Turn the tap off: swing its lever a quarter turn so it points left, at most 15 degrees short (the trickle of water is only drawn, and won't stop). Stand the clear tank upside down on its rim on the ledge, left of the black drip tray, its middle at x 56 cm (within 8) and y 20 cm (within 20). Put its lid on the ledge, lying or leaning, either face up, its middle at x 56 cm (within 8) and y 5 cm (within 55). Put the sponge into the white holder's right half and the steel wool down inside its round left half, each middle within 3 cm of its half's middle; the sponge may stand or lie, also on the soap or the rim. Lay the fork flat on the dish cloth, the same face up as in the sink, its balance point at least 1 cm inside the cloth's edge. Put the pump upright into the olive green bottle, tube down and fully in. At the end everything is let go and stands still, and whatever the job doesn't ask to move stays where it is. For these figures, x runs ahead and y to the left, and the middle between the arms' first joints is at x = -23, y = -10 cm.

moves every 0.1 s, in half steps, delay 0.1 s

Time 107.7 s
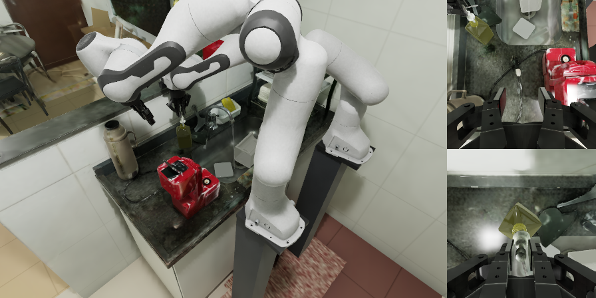C544 R448701517502600500572498569018e558605485 L433649440525594523569499428040e526551391

R496526498
R496526498
R496520498
R494514500
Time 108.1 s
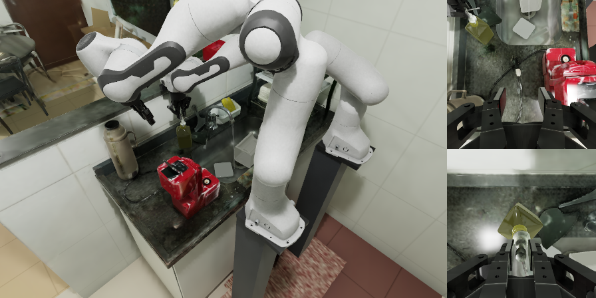C544 R448704517502600500572498569018e558607485 L433649440525594523569499428040e526551391

R494508500
R494504500
R494504500
R494504500
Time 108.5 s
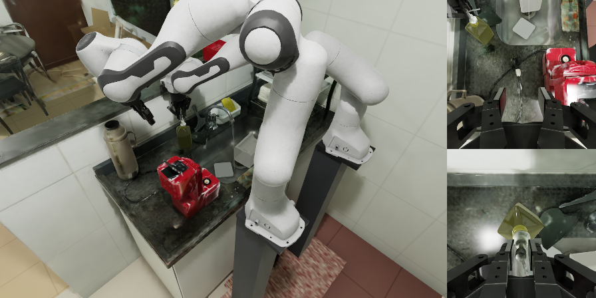C544 R448705517502600501572498569018e558607485 L433649440525594523569499428040e526551391

R497504500
hold
hold
hold
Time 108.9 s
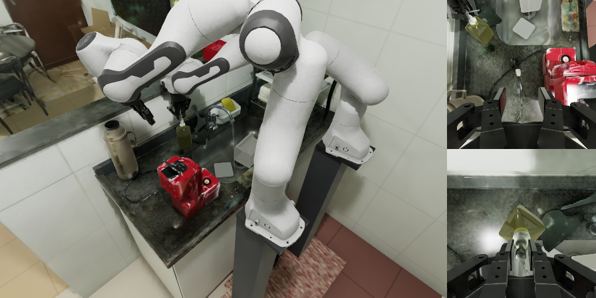C544 R448706517500600501572499569018e558607485 L433649440525594523569499428040e526551391

hold
hold
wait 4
R501498499500500500516
R501498499500500500516
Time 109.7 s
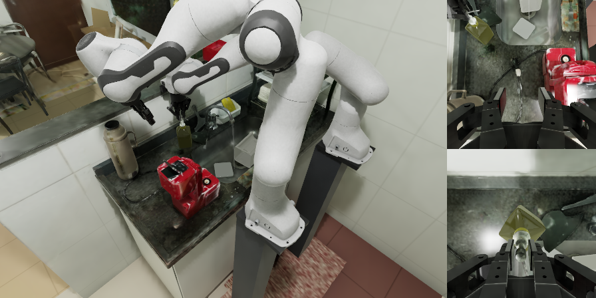C544 R448706517500600501572500569018e558607485 L433649440525594523569499428040e526551391

R501496499500500500516
R500496500500500500509
R503456500
R506418500
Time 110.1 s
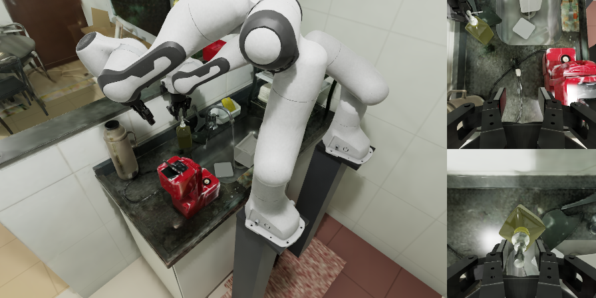C544 R448705517500600500572500569034e558606485 L433649440525594523569499428040e526551391

R541386500
R582368500
R627372505502504493500
R658382511506510492500
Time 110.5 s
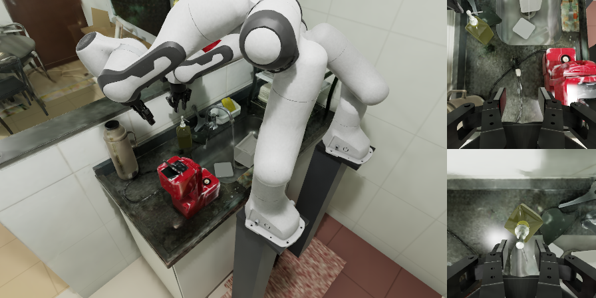C544 R450691517497600499573503569034e563595484 L433649440525594523569499428040e526551391

R680408523510528493500
R693432534513544493500
R697460544517564495500
R696476549519578496500
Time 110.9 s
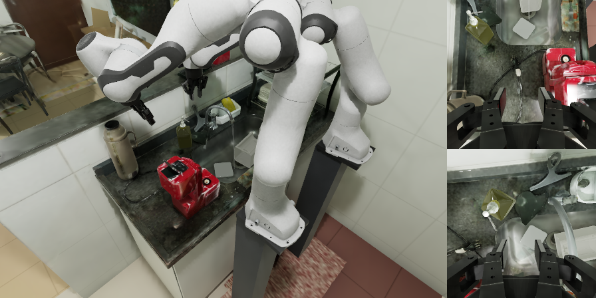C544 R471677521500600501581500559034e578574481 L433649440525594523569499428040e526551391

R691486555520586498500
R685486555520588501500
R676498557521590502500
R669508558520590504500
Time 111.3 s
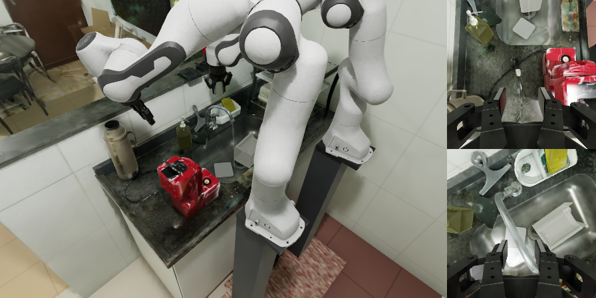C544 R502676530505599510598494516034e595560482 L433649440525594523569499428040e526551391

R652538558520588504500
R637564559520584504500
R608598558520576504500
R586620557518566502500
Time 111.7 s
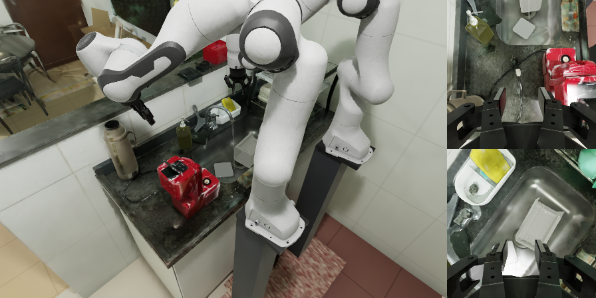C544 R522683536509599513598494479034e604556485 L433649440525594523569499428040e526551391

R563638559518558502500
R549650564518554499500
R536662565518548499500
R527668565517542498500
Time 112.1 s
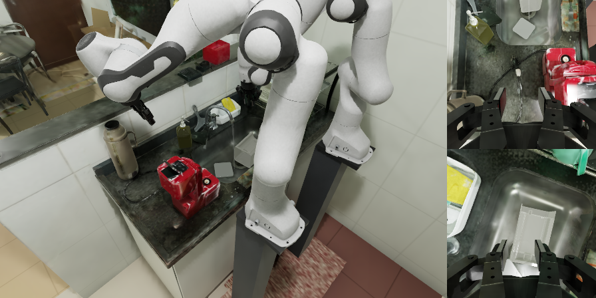C544 R537706541512598515587497451034e594562485 L433649440525594523569499428040e526551391

R519674562514532498500
R515678560511524498500
R504664557510516499500
R494652555507512499500
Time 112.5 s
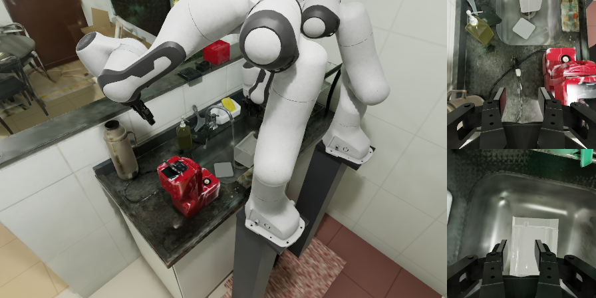C544 R544729546515597517581498441034e578574488 L433649440525594523569499428040e526551391

R484622548506508500500
R479600542504506502500
R473566536504504502500
R471540530
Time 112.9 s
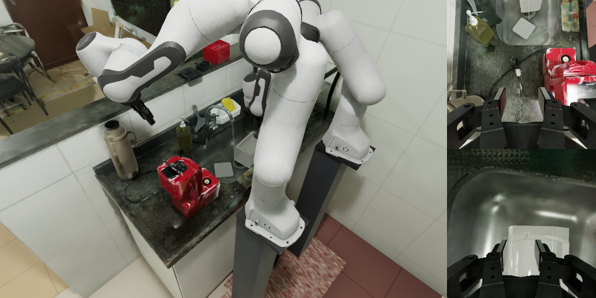C544 R546743549516597518579498439034e569585493 L433649440525594523569499428040e526551391

R469524526
R471516522
R472514520
R477514519
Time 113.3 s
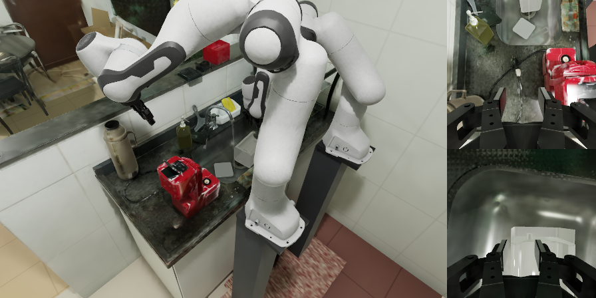C544 R545745550516597518580498439034e567588495 L433649440525594523569499428040e526551391

R481514518
R488512514
R494508508
R499504501
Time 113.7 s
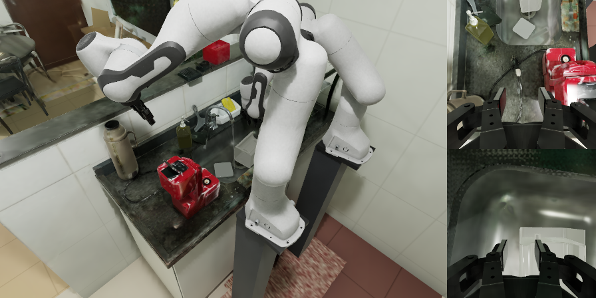C544 R543747553515597519579500439034e566590495 L433649440525594523569499428040e526551391

hold
R502496496
R502494496
R503494497
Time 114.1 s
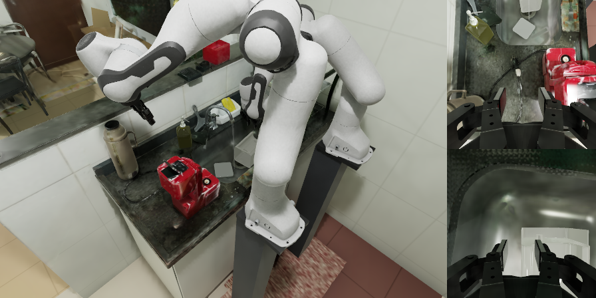C544 R542747553515597519579500438034e566591495 L433649440525594523569499428040e526551391

R502494496
R500494497
R500494497
R500494497
R500494497
R501494499
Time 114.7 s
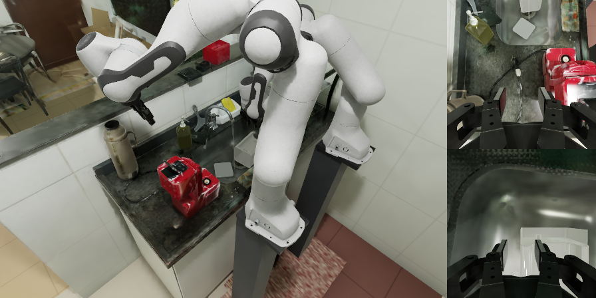C544 R542747552516597519578499438034e566591495 L433649440525594523569499428040e526551391

R501496499
R504498499
R504500499
R504500499
R508530503
R511558509
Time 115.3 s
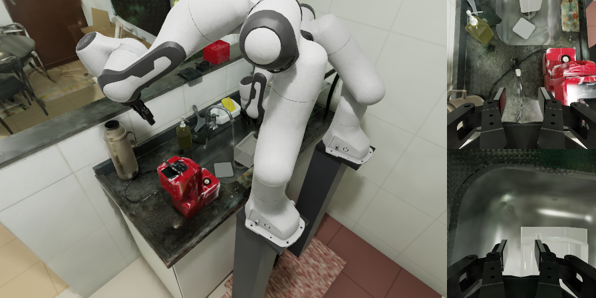C544 R542747552516597519578499438034e566591496 L433649440525594523569499428040e526551391

R512578513
R508590520
R502586526
R495578527
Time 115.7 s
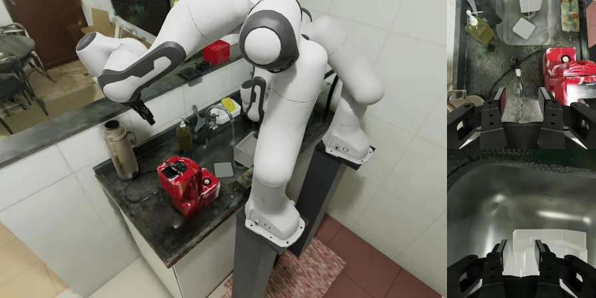C544 R546755552518597517578497437034e564596498 L433649440525594523569499428040e526551391

R491568525503498506500
R489562524503496506500
R488548519503496506500
R488538517503496506500
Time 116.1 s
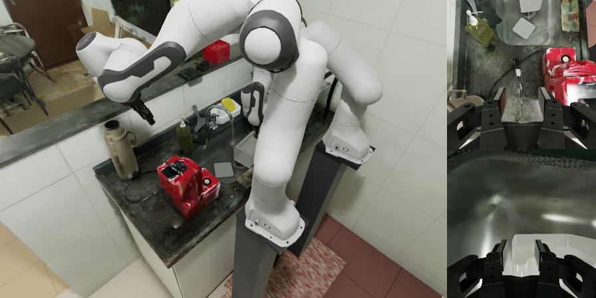C544 R547761554517597517578497437034e562602501 L433649440525594523569499428040e526551391

R488528514501496504500
R488522511
R488520511
R490520512
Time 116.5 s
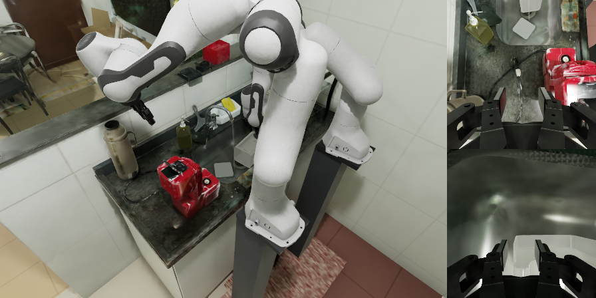C544 R546762554517597518578498437034e562604502 L433649440525594523569499428040e526551391

R493518510
R497514508
R498508504
R499502501
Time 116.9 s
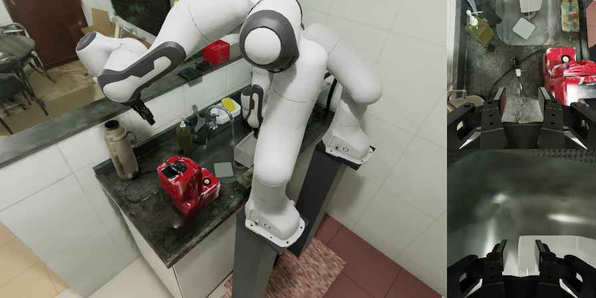C544 R545765555515597518578499438034e561606503 L433649440525594523569499428040e526551391

hold
R499496499
R500496500
R501496499
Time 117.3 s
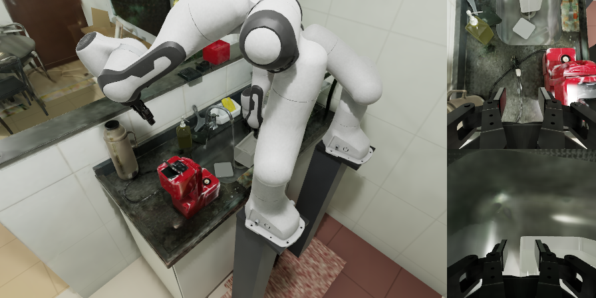C544 R545765556515597518579499439034e561607503 L433649440525594523569499428040e526551391

R501496499
R501496499
R501496499
R501496499
R501496499
R501496499500500500466
R501496499500500500466
R501496499500500500470
R501494499500500500478
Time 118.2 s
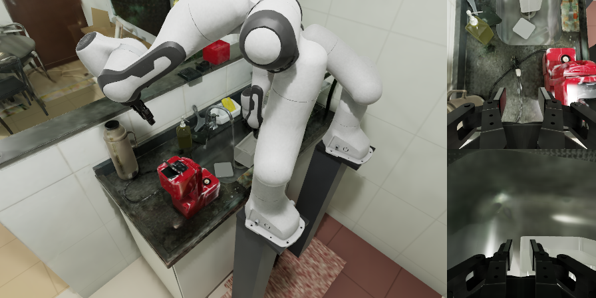C544 R545765556515597518579499439017e561607503 L433649440525594523569499428040e526551391

R501494499501500499487
R501496499
R499462496
R496430493
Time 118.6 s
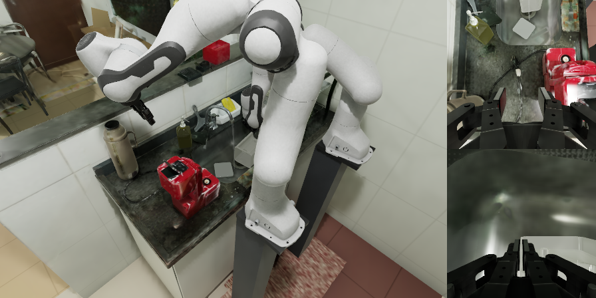C544 R545765556515597518579499439003e562605503 L433649440525594523569499428040e526551391

R493400490
R493382487
R496392484
R501408483
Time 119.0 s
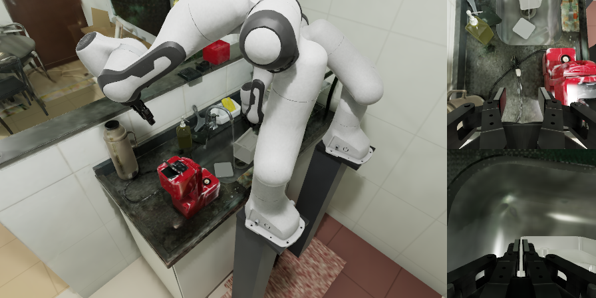C544 R543754555514597520579501439003e564598500 L433649440525594523569499428040e526551391

R506440486
R510468490
R512486495
R510494499
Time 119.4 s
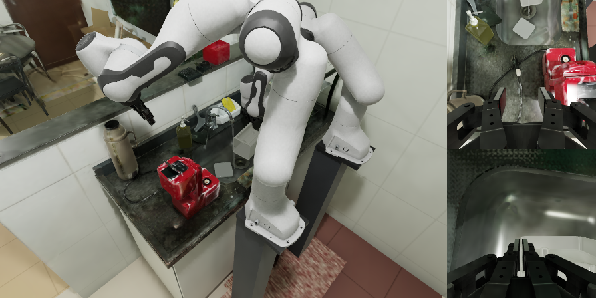C544 R542746553514597519579501439003e567589497 L433649440525594523569499428040e526551391

R507496502
R504494502
R501494501
R499494501
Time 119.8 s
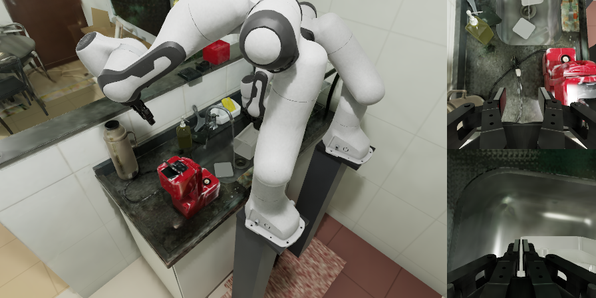C544 R543745553515597519579500439003e567589496 L433649440525594523569499428040e526551391

R497496500
hold
hold
hold
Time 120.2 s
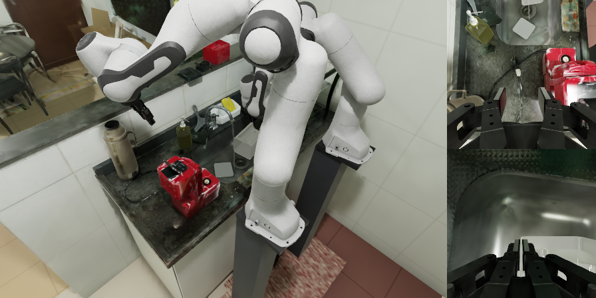C544 R543745553516597519579499439003e567589495 L433649440525594523569499428040e526551391

hold
hold
R499460501504498499497
R500418503509496495497
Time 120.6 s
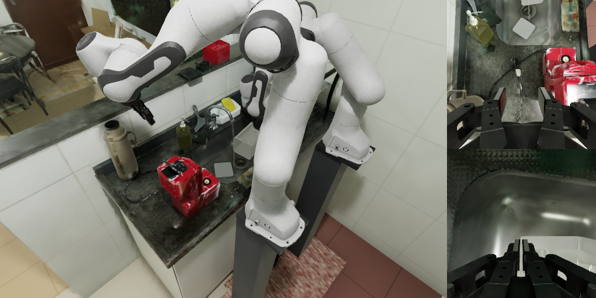C544 R543744553516597519579499439003e568588494 L433649440525594523569499428040e525551391

R500366500514494492497
R502332490517494489497
R504314480517494489497
R508312476516494488497
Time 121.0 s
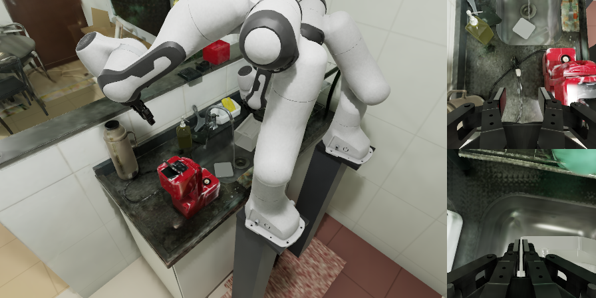C544 R542727557521594528581500441003e573580484 L433649440525594523569499428040e525551391

R511316476516492488497
R512320481516492488497
R502326479517490489497
R491328473520488489497
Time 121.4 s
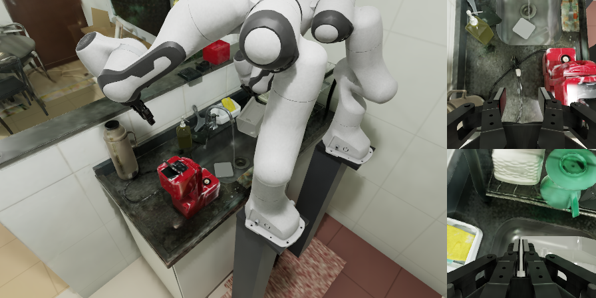C544 R542698556527587540583500444003e588565471 L433649440525594523569499428040e525551391

R470334462524484491497
R449338454529480490497
R423346446533474488497
R403348443539470489497
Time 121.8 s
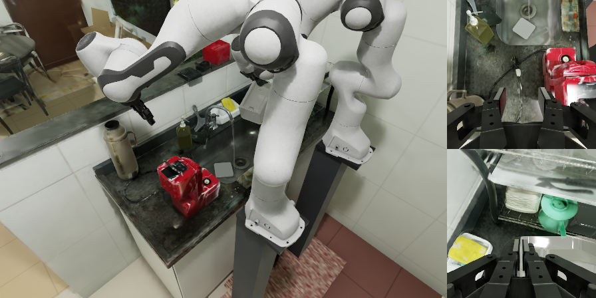C544 R540672553530578555587501450003e605557467 L433649440525594523569499428040e525551391

R385352438546466487497
R376354438553464486497
R371356437558462487497
R368358434560462485497
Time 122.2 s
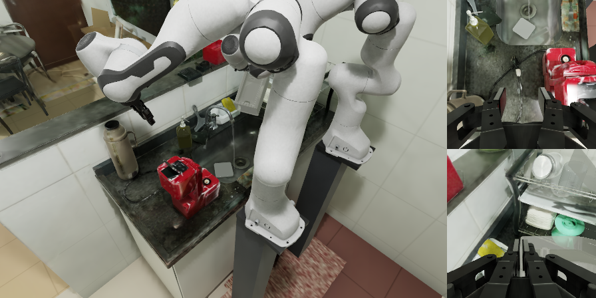C544 R526653543525563573594504465003e609557459 L433649440525594523569499428040e525551391

R361366433563462485497
R355372433561462484497
R347384438560460485497
R338396443557458485497
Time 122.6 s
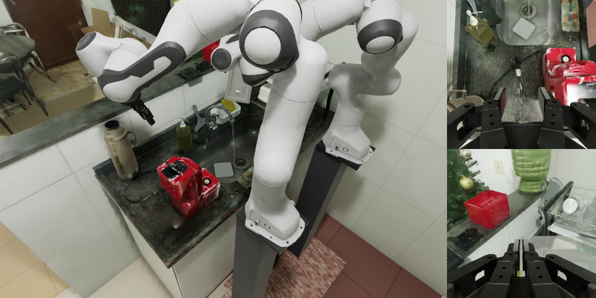C544 R507634534511539592599507485003e606563445 L433649440525594523569499428040e525551391

R326412454554458488497
R315428462550456489497
R303448470547454492497
R296462474544452494497
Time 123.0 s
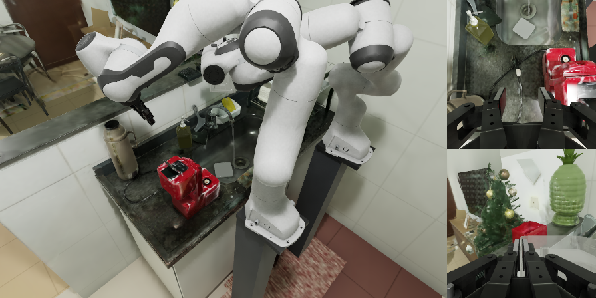C544 R482618526490511599599507509003e598573436 L433649440525594523569499428040e525551391

R291476476541452497497
R289486476541452500497
R286498481538452500497
R283508487537452501497
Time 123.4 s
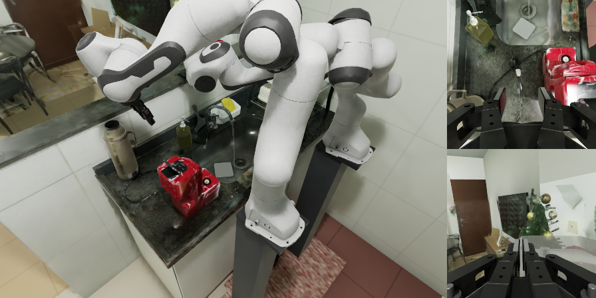C544 R459611524471495596595506529003e588583435 L433649440525594523569499428040e525551391

R286530508531456498497
R290548527526458498497
R313568543519466496497
R334580551513470493497
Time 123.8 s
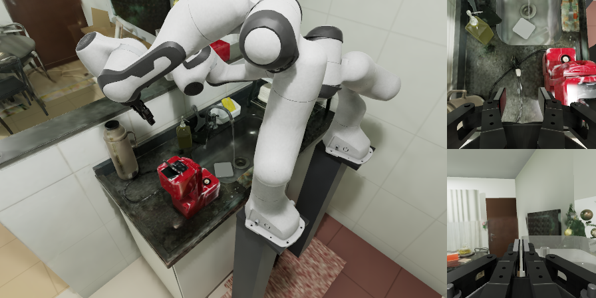C544 R434609527454481587588504548003e573597441 L433649440525594523569499428040e525551391

R370592539507478493497
R396596523506482492497
R425594504504486493497
R444594492502488493497
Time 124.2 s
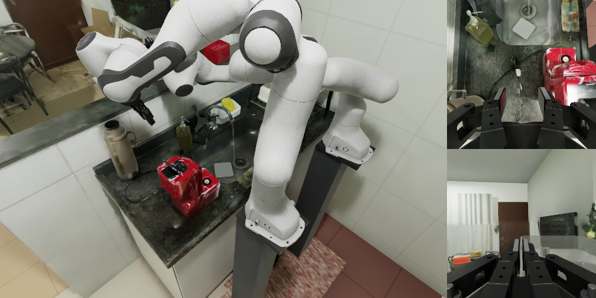C544 R419616535448477582584502554003e562608453 L433649440525594523569499428040e525551391

R459588489499490493497
R471582492499492493497
R476568498499494493497
R480558502499496493497
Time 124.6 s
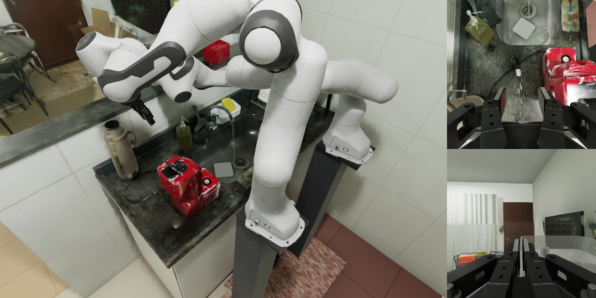C544 R415622534445476580582502557003e559613455 L433649440525594523569499428040e525551391

R481550504499496493497
R483546502499498493497
R483546502499498493497
R483548502497498491497
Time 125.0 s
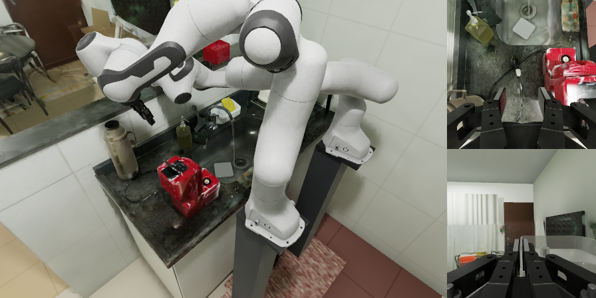C544 R415623534445476580582502557003e559614456 L433649440525594523569499428040e525551391

R487544504499498493497
R490532504499498493497
R493516501
R496502498
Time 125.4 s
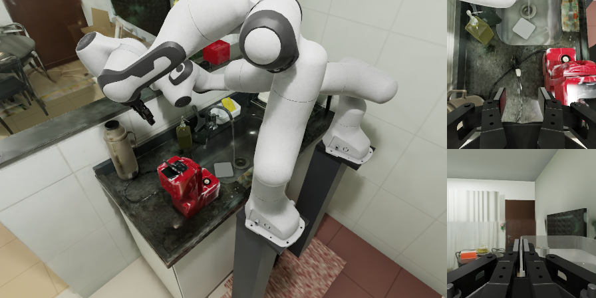C544 R413629534444477579582500558003e558617457 L433649440525594523569499428040e525551391

R499496499
hold
R503496500
R504496502
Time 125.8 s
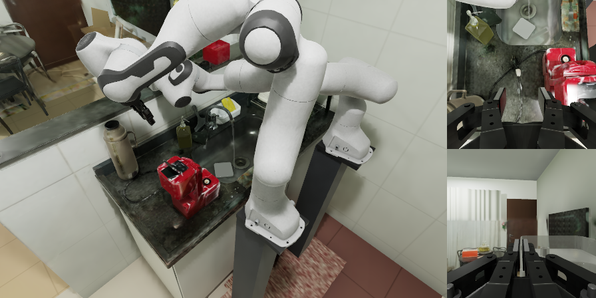C544 R412630534443478579581499559003e558617458 L433649440525594523569499428040e525551391

R504496502
R504496502
R504496502
R506498503
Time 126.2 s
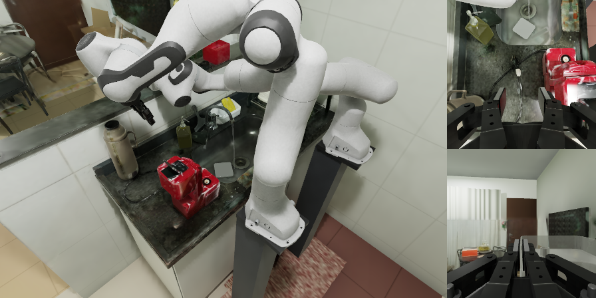C544 R412629534443478579581499558003e558617458 L433649440525594523569499428040e525551391

R506500503
R506502503
R504502502
hold
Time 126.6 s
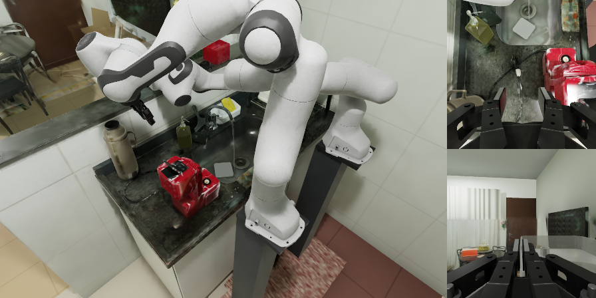C544 R413629534443479579581499558003e558616458 L433649440525594523569499428040e525551391

hold
R502500496
R502500496
R502500496500500500527
R502498496500500500527
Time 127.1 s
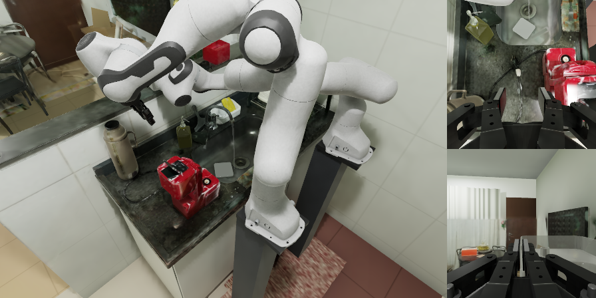C544 R413629534443479579581499558004e558616458 L433649440525594523569499428040e525551391

R501498499501500501525
R503504500500500500517
R516504482500500500508
R528502463
